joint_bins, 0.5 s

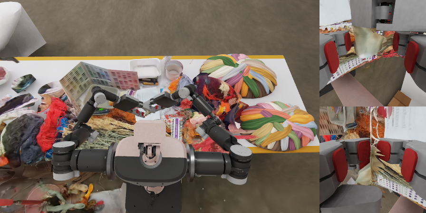R joints -43 109 -131 53 52 -69 -142, 460 70 206, 0 70 -71, 1 -71 -70, 7. L joints -124 -89 124 -95 -54 88 -52, 416 45 232, 1 -71 -71, 0 -71 71, 91. Camera -170 -33 1473, 46 0 -89, 2 -100 1

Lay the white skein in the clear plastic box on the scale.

128 128 128 128 128 128 128 17 129 127 129 130 130 126 129 222
